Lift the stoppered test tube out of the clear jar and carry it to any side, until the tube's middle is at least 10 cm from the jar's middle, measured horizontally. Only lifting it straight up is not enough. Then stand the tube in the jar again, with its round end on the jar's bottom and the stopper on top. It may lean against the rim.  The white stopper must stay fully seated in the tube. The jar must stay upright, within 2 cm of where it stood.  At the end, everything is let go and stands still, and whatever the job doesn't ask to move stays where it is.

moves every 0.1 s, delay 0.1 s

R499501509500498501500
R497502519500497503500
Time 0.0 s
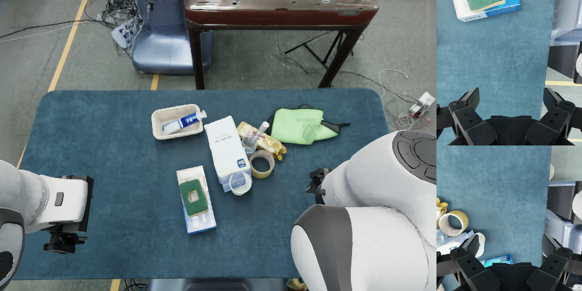C567 R552646270498600497500497400085e557558154 L426644266501600500507500400085e431560148

R495505533500495504500
R492509545499494505500
R490512553497494506500
R491513544496496506500
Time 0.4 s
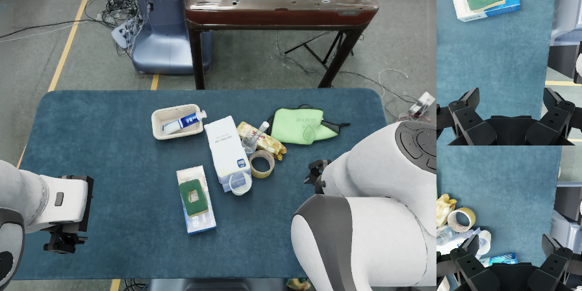C567 R551645278496600501505501400085e557556161 L426644266501600500507500400085e431560148

R490515547496496506500
R490514549496495506500
R489513552497494506500
R491511542498495505500
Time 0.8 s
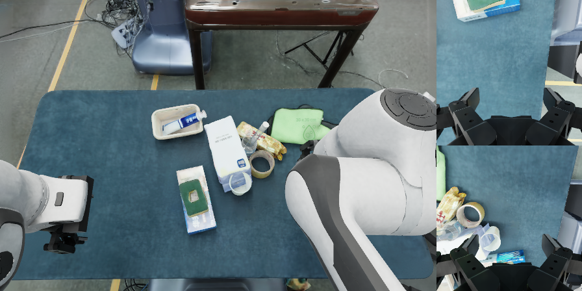C567 R549648290493600498509499400085e557552175 L426644266501600500507500400085e431560148

R490512544498495505500
R490513546498495505500
R489514551498495506500
R491512542498496505500
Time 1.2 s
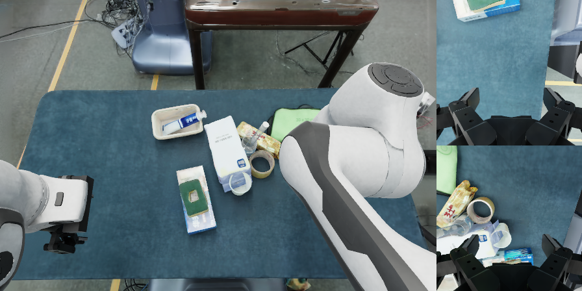C567 R547649300490599497513499401085e557551186 L426644266501600500507500400085e431560148

R491515545498496505500
R490516547498495505500
R488517551499494506500
R490514542499496505500
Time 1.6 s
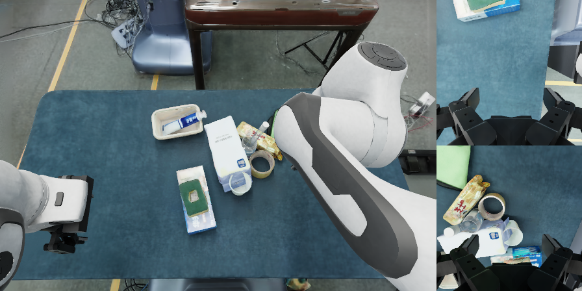C567 R544652311486599496516498401085e556552199 L426644266501600500507500400085e431560148

R490517544499496505500
R489519545499495505500
R488519547499495505500
R490517541499496504500
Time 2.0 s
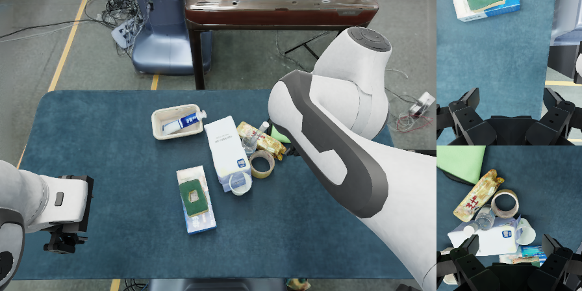C567 R541655321483598495520499402085e554554210 L426644266501600500507500400085e431560148

R490518537498496504500
R490517531498495505500
R490516526498495505500
R491514522498496505500
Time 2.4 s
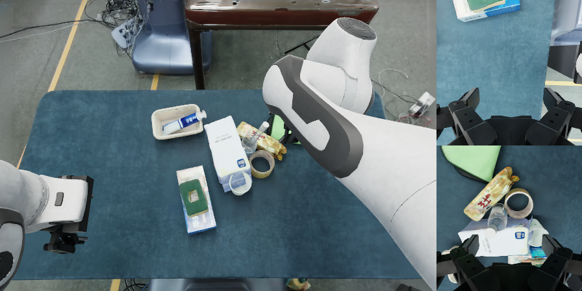C567 R539659332480598495524500403085e553558221 L426644266501600500507500400085e431560148

R492512518498496504500
R492510515498497504500
R493509512497497504500
R492509511497497504500
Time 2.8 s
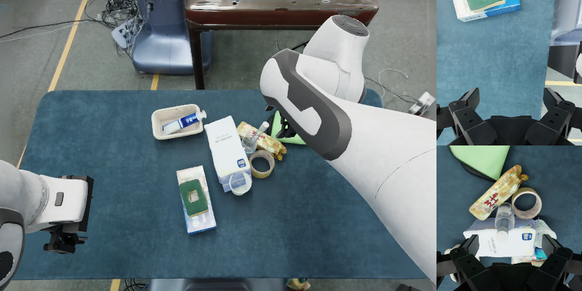C567 R537661336479598495526500404085e553560226 L426644266501600500507500400085e431560148

R492510510498496504500
R493511510498496505500
R494509508498497504500
R495507506498498504500
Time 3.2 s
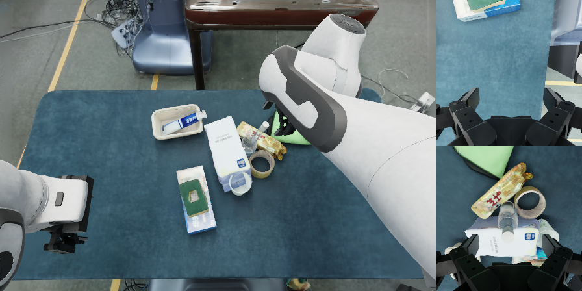C567 R536663338477597494529501404085e553562228 L426644266501600500507500400085e431560148

R496505504498498503500
R496504503498498503500
R496504502498499503500
R496504502498499503500
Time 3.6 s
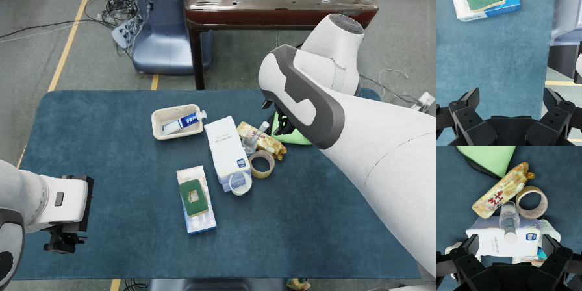C567 R536663338476597493530501404085e552562229 L426644266501600500507500400085e431560148

R498504502498499502500
R499504502
R499503502
hold
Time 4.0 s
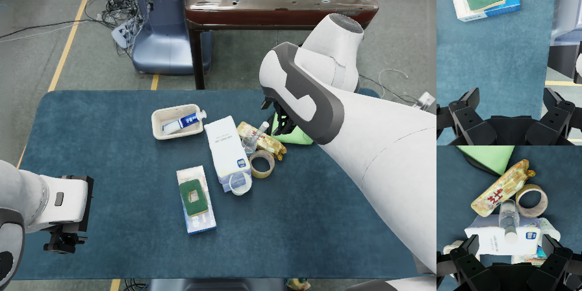C567 R535664339475596491530499405085e553563231 L426644266501600500507500400085e431560148

hold
R499498499
R500498498
R501498498
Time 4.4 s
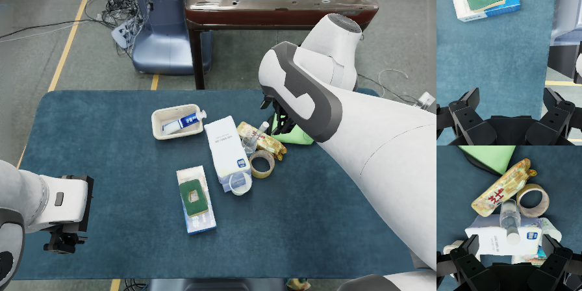C567 R535665339475596491531499405085e553564231 L426644266501600500507500400085e431560148

R501498498
R501498498
R500498498
R500498498
R500498498
R500498498
R500498498
R500499498
R500499498
R500500498
R500500498
R500501498
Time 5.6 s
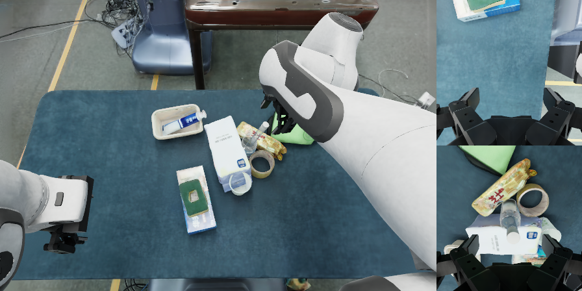C567 R535664339475596491531500405085e553563231 L426644266501600500507500400085e431560148

R500501498
R498508496500502500495
R495514495500504500495
R492523495500506499486
R489530497501507499490
R488533498502507499479
